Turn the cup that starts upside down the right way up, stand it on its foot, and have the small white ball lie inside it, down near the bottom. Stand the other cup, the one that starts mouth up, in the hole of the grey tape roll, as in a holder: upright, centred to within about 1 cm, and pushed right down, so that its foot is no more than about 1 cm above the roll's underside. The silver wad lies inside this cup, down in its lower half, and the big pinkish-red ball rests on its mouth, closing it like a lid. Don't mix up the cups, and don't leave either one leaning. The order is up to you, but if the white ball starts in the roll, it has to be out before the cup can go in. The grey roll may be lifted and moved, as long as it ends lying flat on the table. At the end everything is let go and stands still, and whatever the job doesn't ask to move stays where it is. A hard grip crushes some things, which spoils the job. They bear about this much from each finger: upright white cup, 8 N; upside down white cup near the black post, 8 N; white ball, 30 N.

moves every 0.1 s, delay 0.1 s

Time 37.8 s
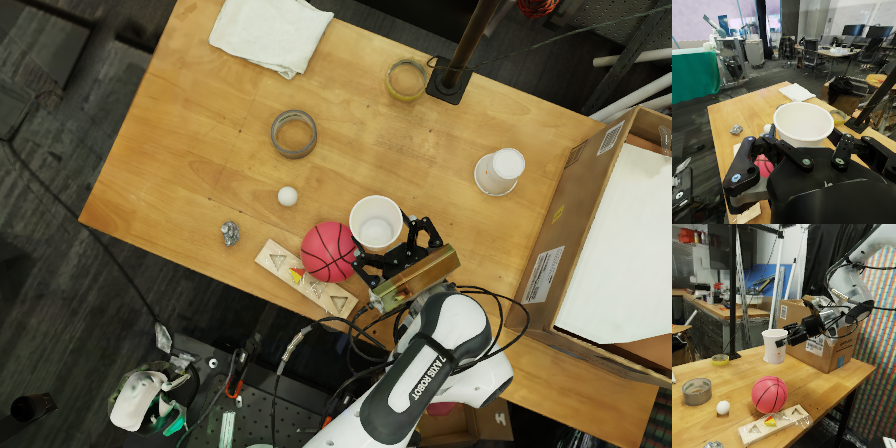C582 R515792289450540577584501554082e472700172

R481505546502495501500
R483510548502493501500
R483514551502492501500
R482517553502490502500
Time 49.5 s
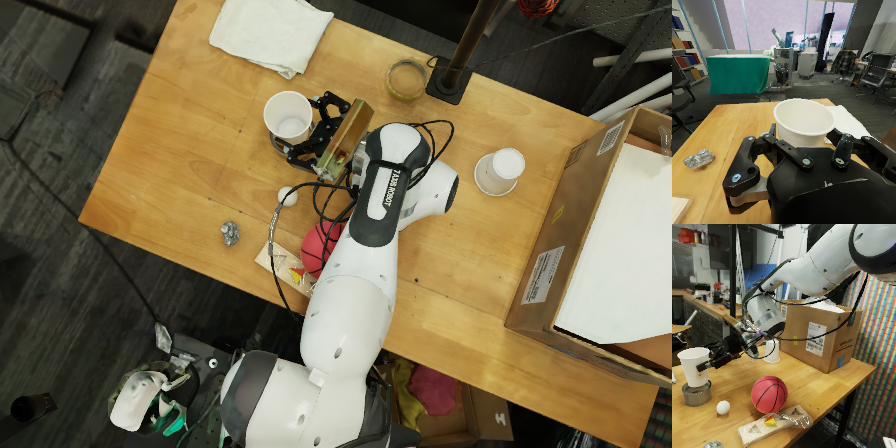C582 R477813338417530546548499588082e492724216

R500506506505501501500
R499505506504501501500
R499505506504501501500
R499502506504501501500
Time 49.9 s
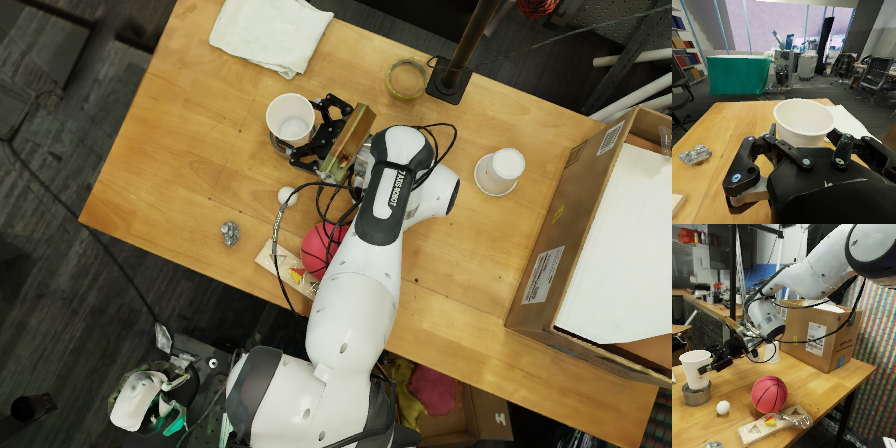C582 R477815338416529546548498588082e493726217

R499501506504501501500
R499499506503501501500
R499498506503501501500
R499498506503501501500
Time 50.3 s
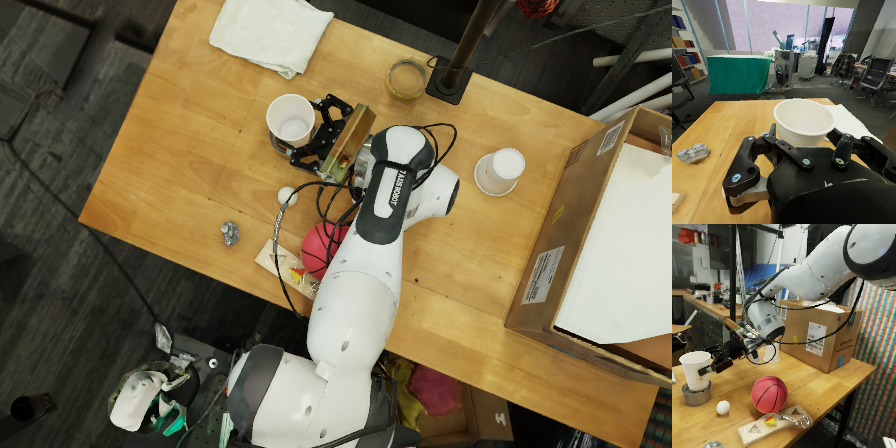C582 R477816338416529546548497588082e493727217

R499498505503501501500
R498499504503501501500
R498499503
R499500502
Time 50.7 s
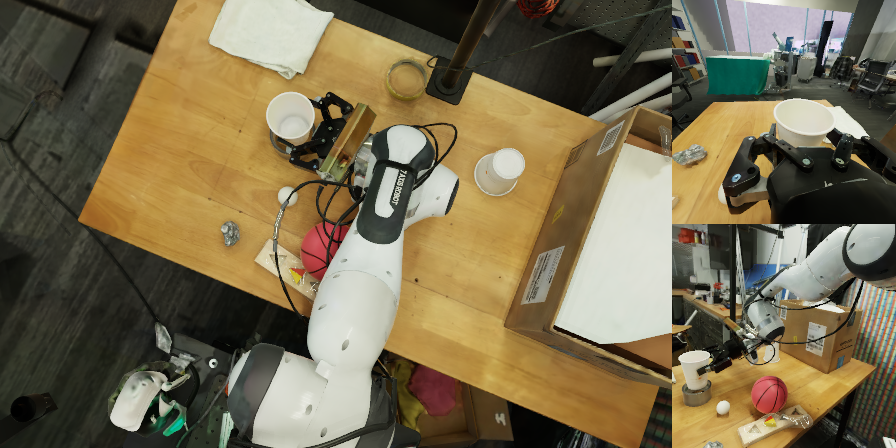C582 R477815339416528547548496588082e493727217

hold
hold
hold
hold
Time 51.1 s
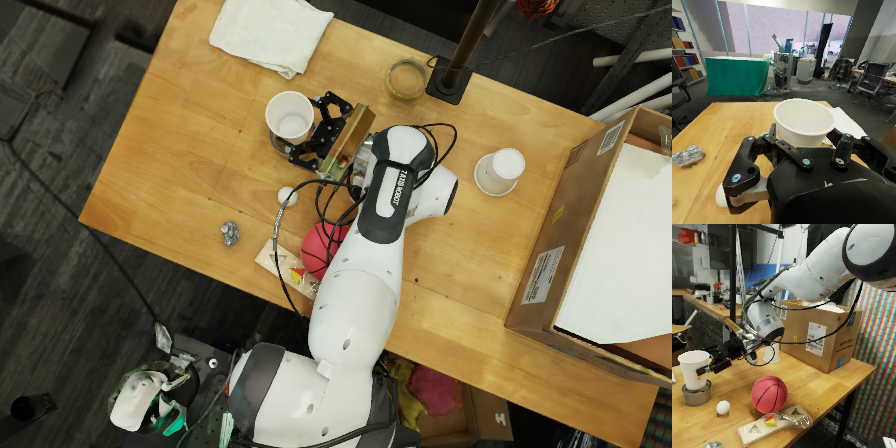C582 R477815340416527548548495587082e494727218

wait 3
R500504500
R500507500
R500510500
R500512500
R501517500
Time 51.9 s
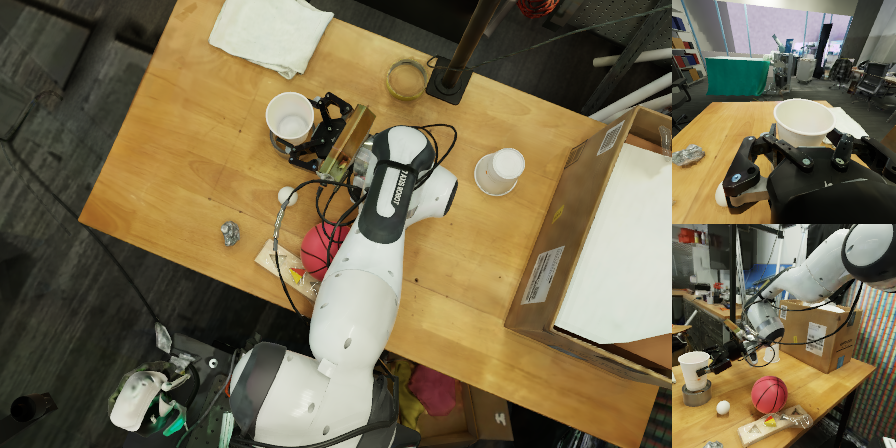C582 R477817339416527548548495587082e494728218

R501520501
R502522501
R502522502
R503518502
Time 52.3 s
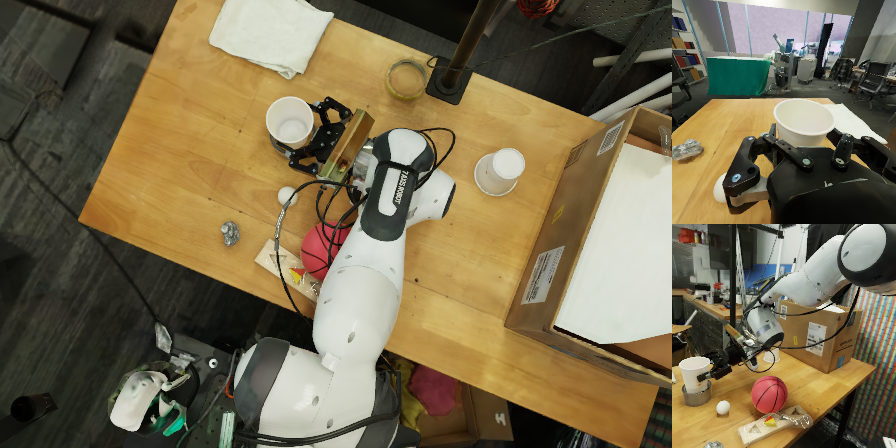C582 R476821339416526547548496588082e495730219

R503516503
R503513503
R503512503
R502510503
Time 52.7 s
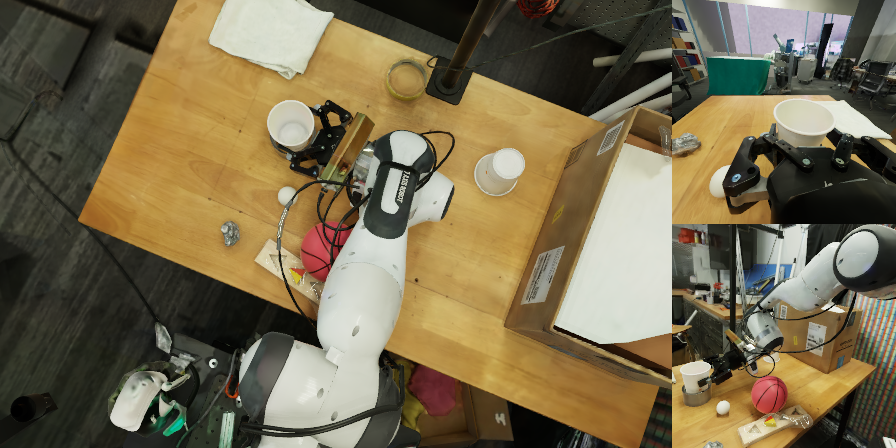C582 R477825339416526547548496588082e496732221

R502511503
R502512503
R502512503
R502510503
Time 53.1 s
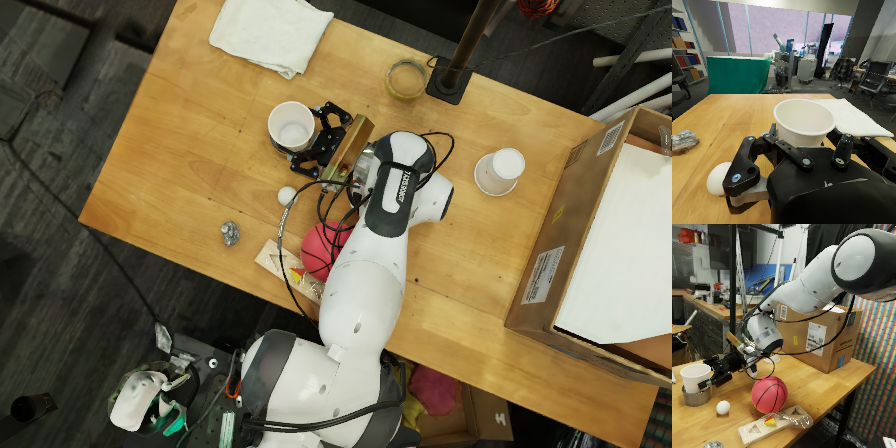C582 R477828339416526547548496588082e497734222

R502507503
R502505503
R502504502
R501503502
